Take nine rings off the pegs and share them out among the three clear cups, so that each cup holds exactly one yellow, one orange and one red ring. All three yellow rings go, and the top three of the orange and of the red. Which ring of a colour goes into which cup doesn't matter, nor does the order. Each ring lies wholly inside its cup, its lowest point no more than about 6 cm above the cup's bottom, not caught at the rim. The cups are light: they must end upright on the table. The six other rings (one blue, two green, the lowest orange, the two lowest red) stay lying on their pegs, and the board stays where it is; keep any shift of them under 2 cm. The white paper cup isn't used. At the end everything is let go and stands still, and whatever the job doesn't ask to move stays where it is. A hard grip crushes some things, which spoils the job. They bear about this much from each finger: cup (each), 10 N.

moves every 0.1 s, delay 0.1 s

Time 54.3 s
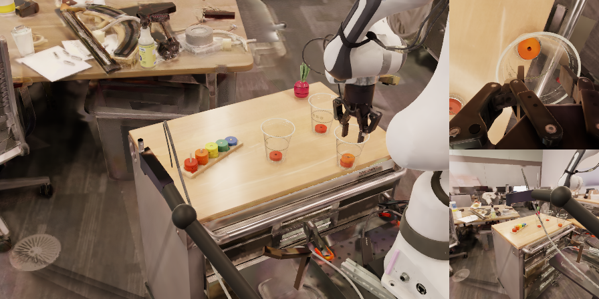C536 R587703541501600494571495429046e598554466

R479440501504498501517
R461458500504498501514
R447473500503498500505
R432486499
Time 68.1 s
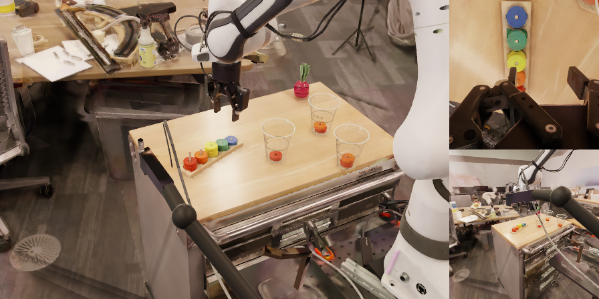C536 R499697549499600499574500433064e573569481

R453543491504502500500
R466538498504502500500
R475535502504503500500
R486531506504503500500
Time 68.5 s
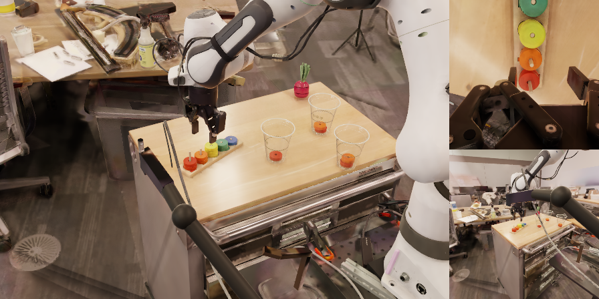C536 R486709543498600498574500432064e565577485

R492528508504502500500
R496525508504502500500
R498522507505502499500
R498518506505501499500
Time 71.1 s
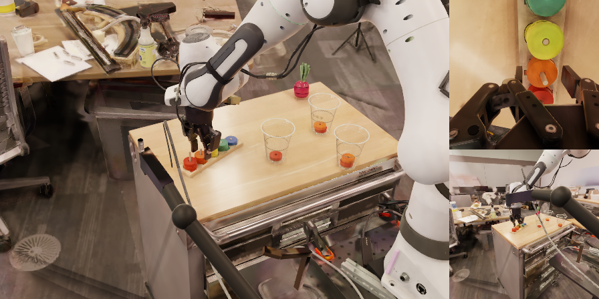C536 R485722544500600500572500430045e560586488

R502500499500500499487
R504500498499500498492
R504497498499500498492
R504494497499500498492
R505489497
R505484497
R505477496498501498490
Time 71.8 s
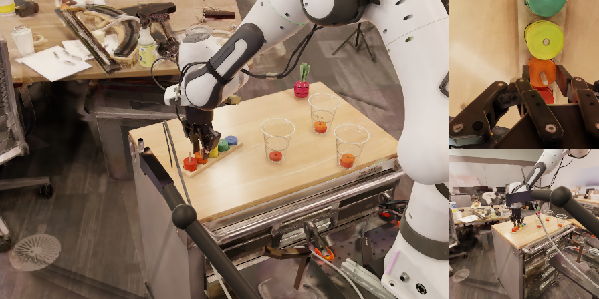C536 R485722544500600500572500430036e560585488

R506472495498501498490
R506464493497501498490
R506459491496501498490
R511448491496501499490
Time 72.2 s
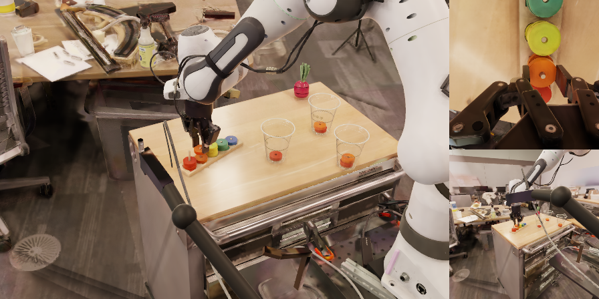C536 R484716545501600501572500430036e561583487

R516440491496501499490
R527438497498501502490
R536441500500500504490
R558456500500498503490
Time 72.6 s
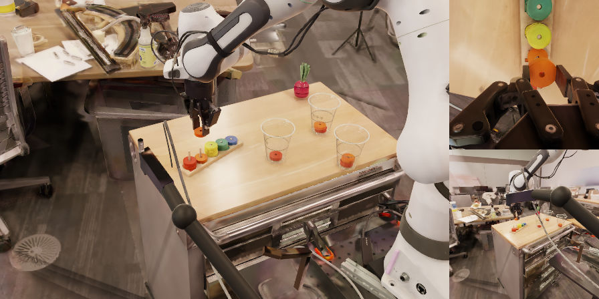C536 R486702548500600502570501428036e565575483

R575469499499498502490
R586483497499497502490
R590491495498497502490
R586494493498497501490
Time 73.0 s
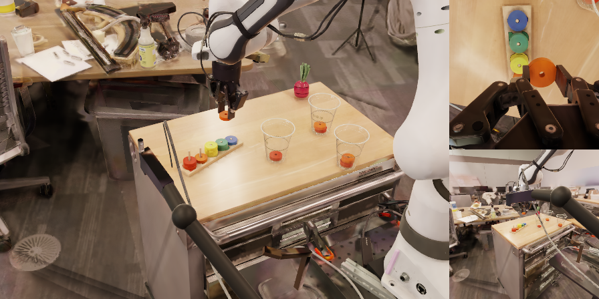C536 R502694552499600503569503428036e574567479

R579494492499497501490
R565493491499497501490
R553492491500497501490
R539493488499496500490
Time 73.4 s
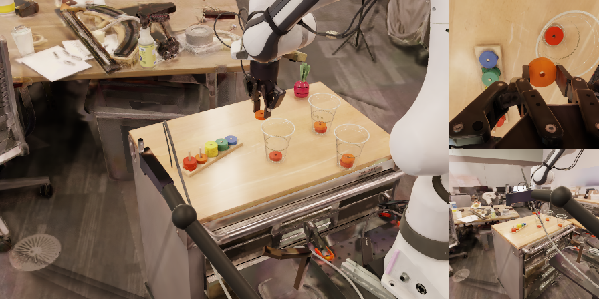C536 R528694554499600502569502428036e584560475

R529494486498496499490
R517494486498496500490
R510494488498497500490
R506493490498497501490
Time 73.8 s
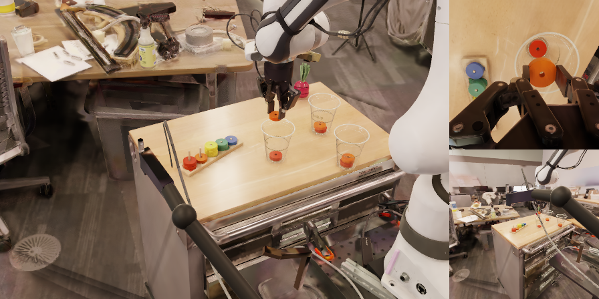C536 R536694553501600501570500429036e586558473

R505493492499497501490
R505493492499497501490
R505493492
R505494493
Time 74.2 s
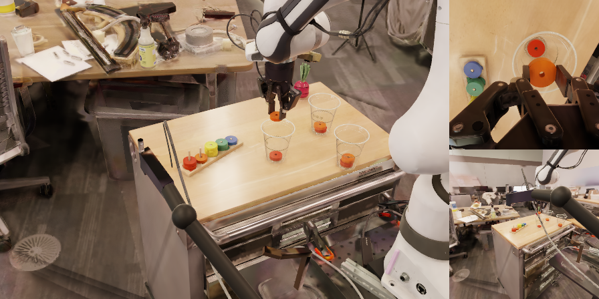C536 R536694552501600501571500430036e587558472

R504495495
R502497497
R500499498
hold
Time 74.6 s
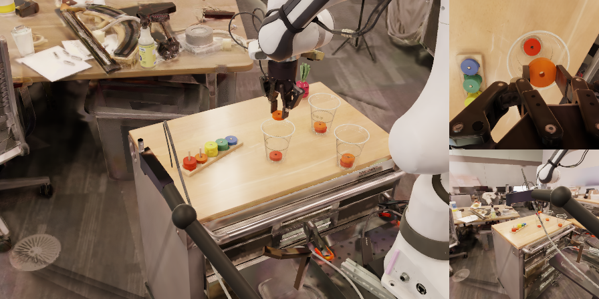C536 R538692550500600501572501431036e587557470

R499502500
R498502500
R498501500
R499501500
R499501501
hold
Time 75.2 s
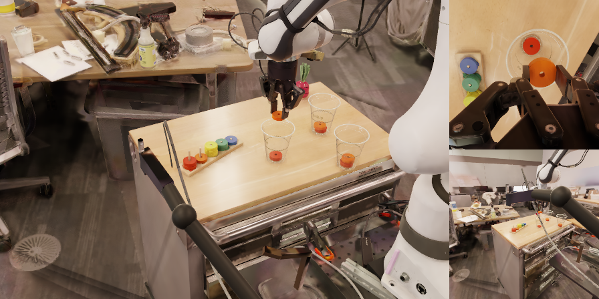C536 R538692550500600501572500431036e587557470

R499501502
R499501502
R499501502
R497504506501500501490
R496507511503499501490
R496517511503499501490
R496526511503499501490
R497532509
R498535508
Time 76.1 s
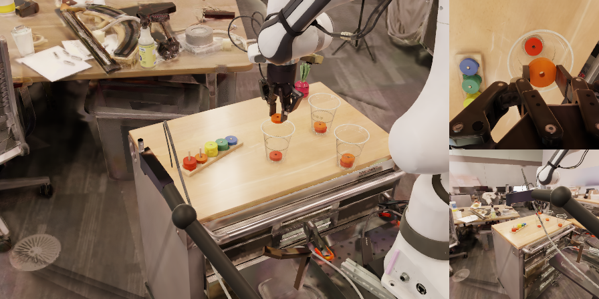C536 R537696550499600500572501431036e587558472

R499532508
R499529508
R499524508503501500490
R498521508503502500490
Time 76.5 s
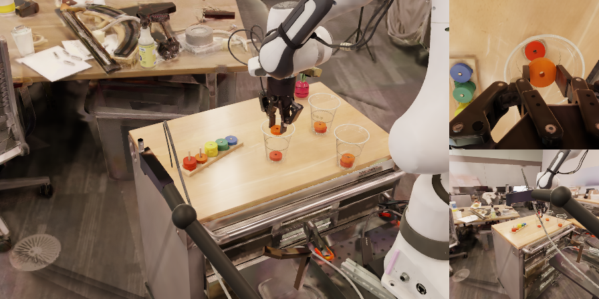C536 R537705550498600500573501432036e586562478

R498517507503502499490
R498514507503502499490
R498511507503502499490
R498508507503502499490
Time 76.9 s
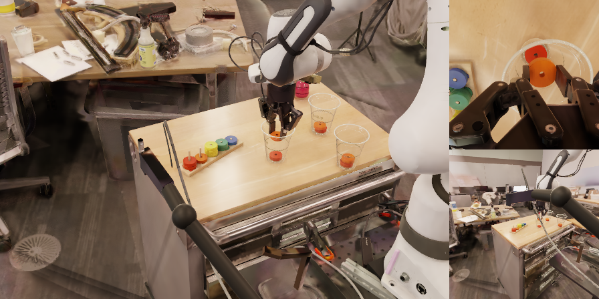C536 R537710550498600499573500432036e585564481

R499506505502502499490
R501506502502502498490
R501504502502502498514
R501504503502501498511
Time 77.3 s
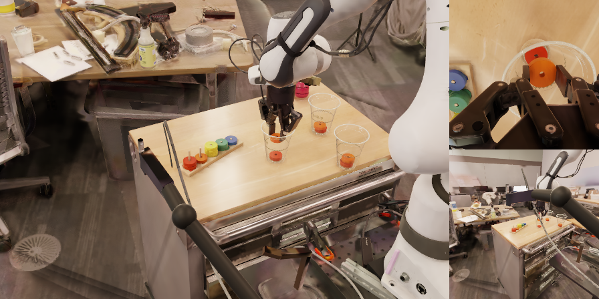C536 R537711550498600498573500431036e585565482

R501503503502501498511
R501502503502501498500
R501502503502501498500
R501502503502501498500
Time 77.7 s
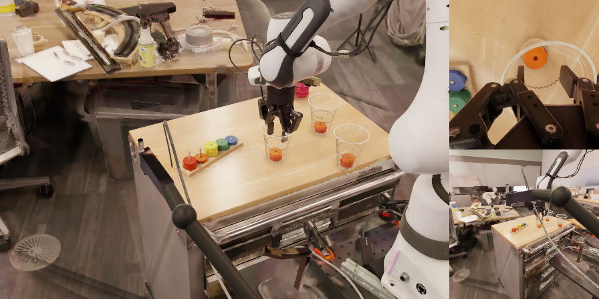C536 R537711550498600498572500431046e585565482

R500502503502501498500
R499502503
R499501502
R499501502
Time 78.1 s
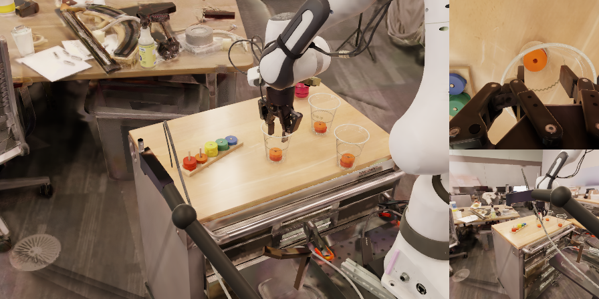C536 R538711550500600499572499431046e584565482

hold
R503496496499501500500
R506492490497502499500
R506475488496502499500
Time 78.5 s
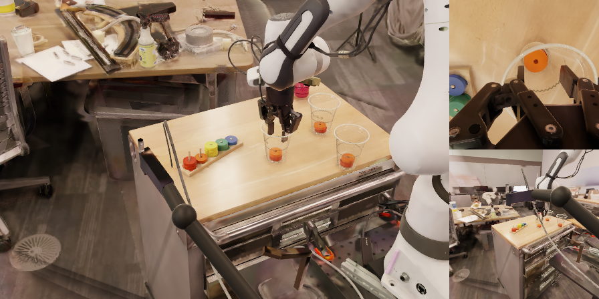C536 R538712551501600499572499430046e584565481

R506458487496502499500
R504442489497501500500
R502432491
R497439492499498501517
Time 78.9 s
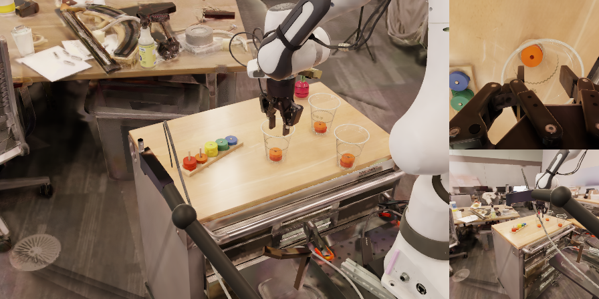C536 R538703550502600498570497428046e585562477

R493450493499495500517
R477470494499495500514
R462486495499495500505
R441506497499496501500
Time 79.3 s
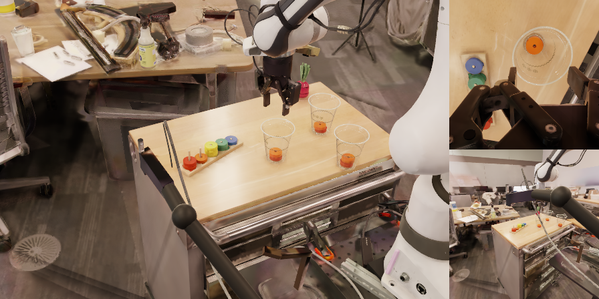C536 R534690551502600501571499429064e586557470

R425521500
R419535502
R418545504498500500500
R428547507498500501500
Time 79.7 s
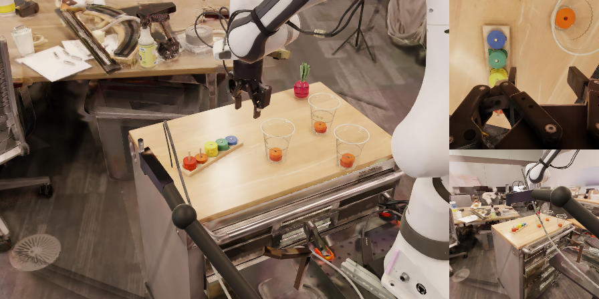C536 R513693550501600503573501432064e579563476

R437545510499501501500
R453539511
R464534512500501502500
R478529510
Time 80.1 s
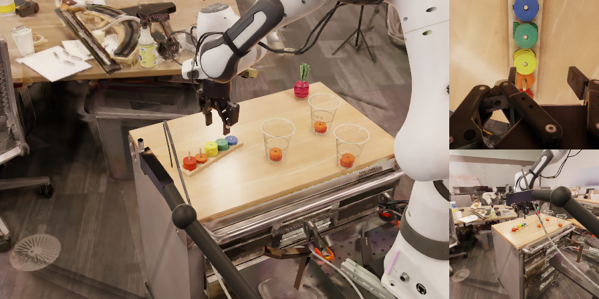C536 R496705550500600502573501432064e569574484

R488525508
R495521505
R498518503500501501500
R498514502
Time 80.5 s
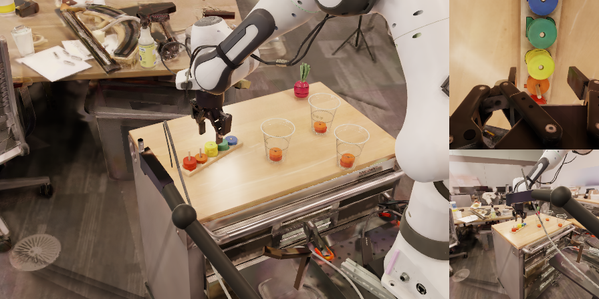C536 R491715552499600502573502431064e565582489

R498511501
R500508499499501500500
R503506497498501499500
R502504498
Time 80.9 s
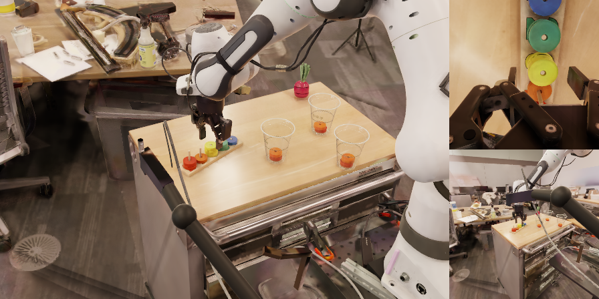C536 R491719552499600501572502431064e564584490

R502501498
hold
R501499499
R501498499
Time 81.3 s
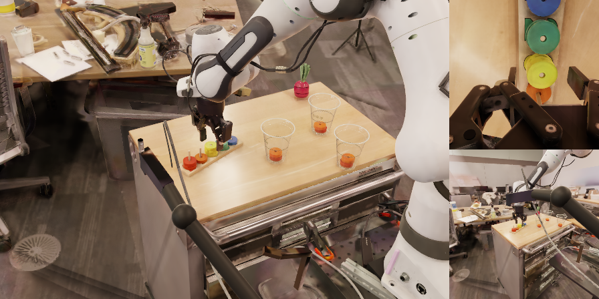C536 R492720552499600501572501430064e564584490

R501498499
R501499498
R501499498
R501499498
R501499498
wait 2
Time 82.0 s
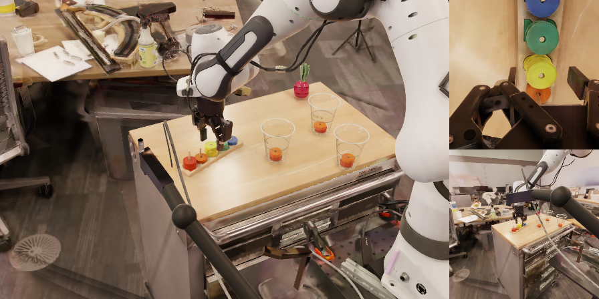C536 R492720552500600501572500430064e564584490

hold
R499499500499500500464
R500499501500500500464
R500499501500499500467
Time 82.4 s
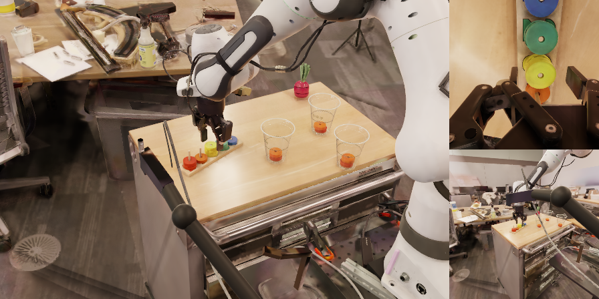C536 R492720552500600500571500430056e564584490

R500500500500499500477
R501500498499499499487
R503500496499499499492
R503497496499499499492
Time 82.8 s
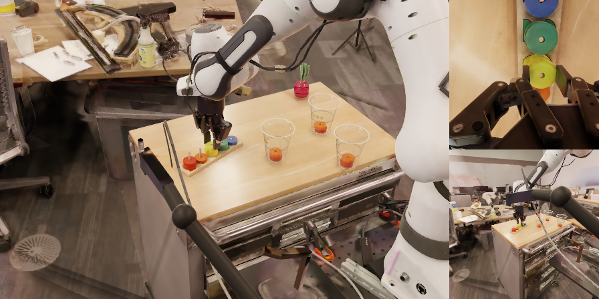C536 R492719552501600500571499430036e564584490

R502494496499500499492
R502489496
R502485495
R503473495498500500490
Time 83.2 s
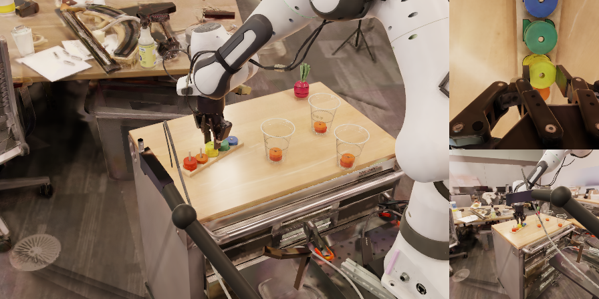C536 R492719552501600499571498430036e564584490

R504463494
R514447494
R524435494
R542429494500499502490
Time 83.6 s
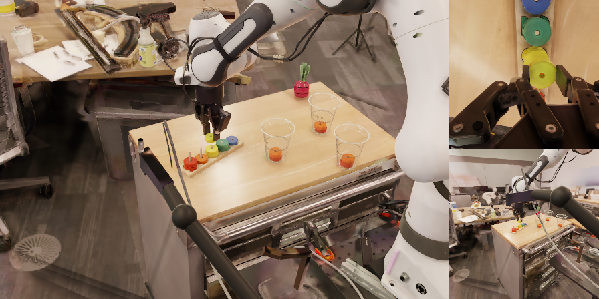C536 R492709552502600498570497428036e566579487

R556429493501498503490
R572440492502498503490
R583451490503497503490
R590468486503497502490
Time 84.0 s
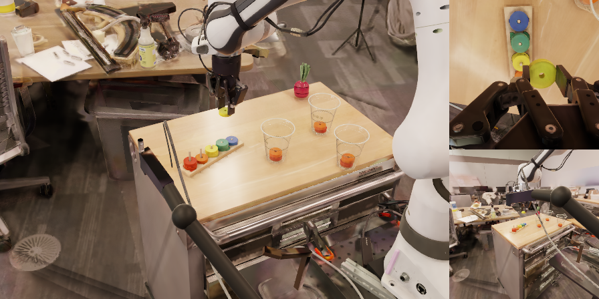C536 R505690554499600498569499427036e576566479

R592481484504497502490
R591491483504496502490
R591497483504496501490
R591498484504497501490
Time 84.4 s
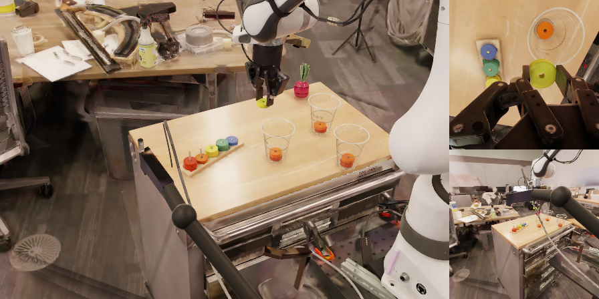C536 R527684552498600499569500427036e586557470

R590498485504497501490
R589497486504497501490
R588496487504496500490
R581496488504496500490
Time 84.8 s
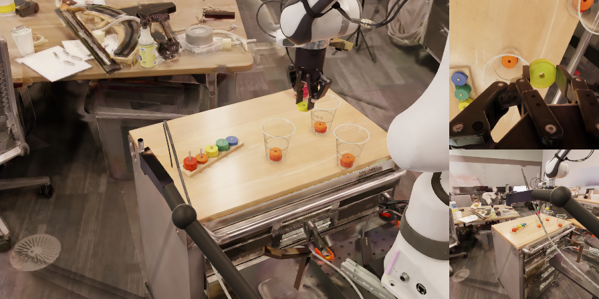C536 R557684549499600498569499427036e593552460

R574496489504495500490
R560498491505495500490
R549499494505495500490
R534508495505495500490
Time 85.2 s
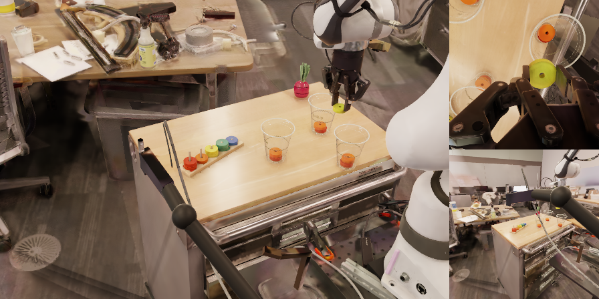C536 R577684547500600499569499428036e597549455

R523515497505495500490
R514520497504496500490
R508522497503496500490
R507520496501497500490
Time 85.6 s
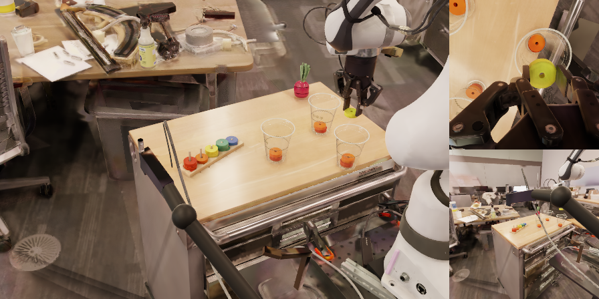C536 R585688545499600500570501429036e599549454

R507517495499497499490
R507511497500497499490
R506506500501497499490
R506503502502497499490
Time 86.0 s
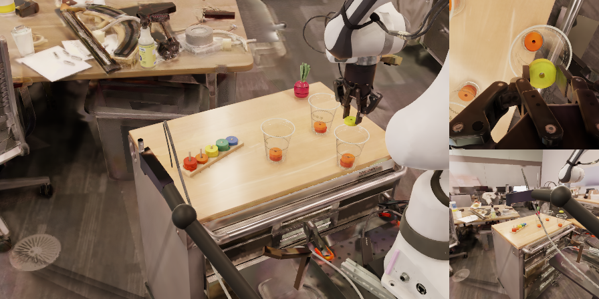C536 R585692543499600498570499428036e599550457

R506502503503497499490
R506501503503497499490
R506501503503497499490
R506502502502497500490
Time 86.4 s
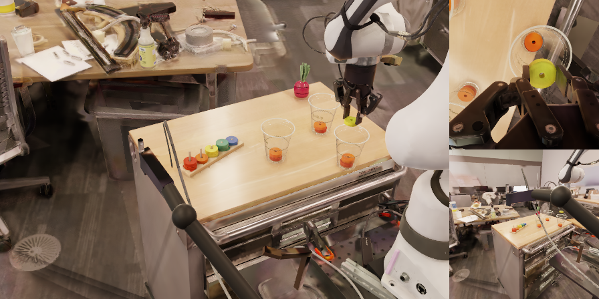C536 R585692543500600498570499429036e599550457

R505502500
R503501499
hold
hold
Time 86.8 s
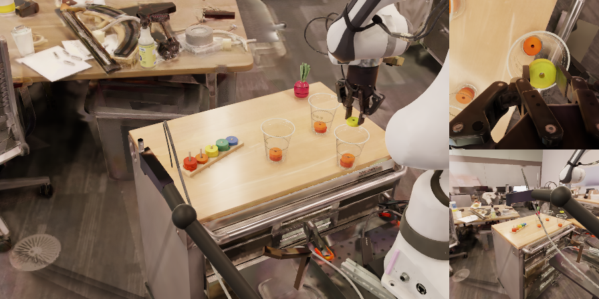C536 R587693544500600500572500430036e599550457

hold
hold
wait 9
R500502506502500500490
R499505511503499500490
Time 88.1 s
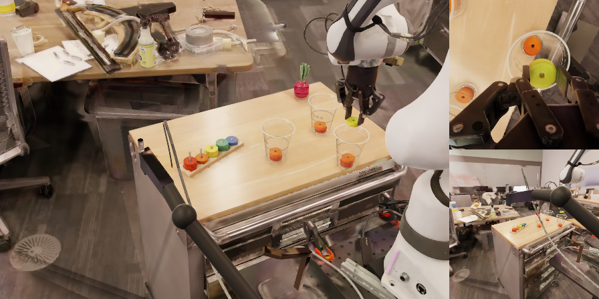C536 R587693544500600500572500431036e599550457

R499516511503499500490
R500527508
R500535504
R501539502
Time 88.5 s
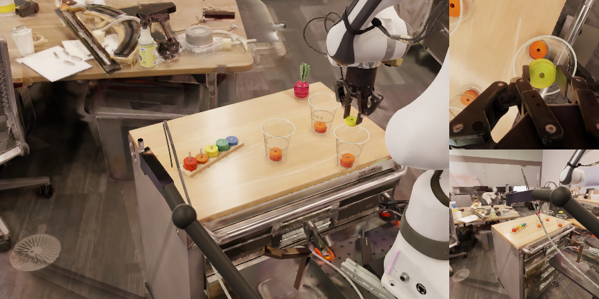C536 R586694546499600503572503431036e599550458

R501537502
R502534502
R503529502
R503526503499503499490
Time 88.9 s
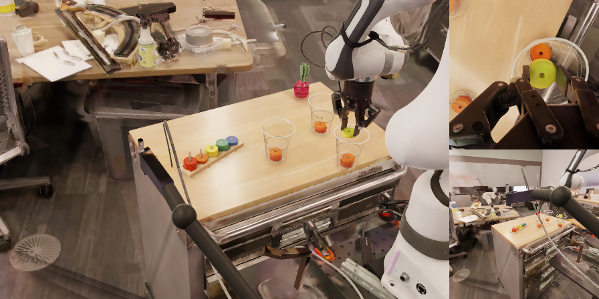C536 R586704545499600503574503433036e599554466

R503522503499503499490
R502519503499503499490
R502515504499503499490
R502513505499503499490
